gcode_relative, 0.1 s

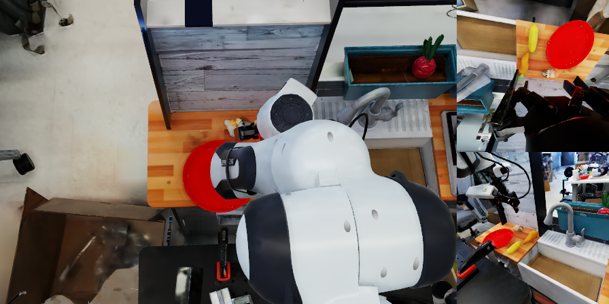R 576 52 177, 27 5 -96, -18 98 0, 88. Camera 168 136 1340, 29 0 -96, 1 -100 0

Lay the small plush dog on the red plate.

G91 G1 X4.4 Y4.4 Z-10.3 A0.0 B-0.6 C0.3 S87.6
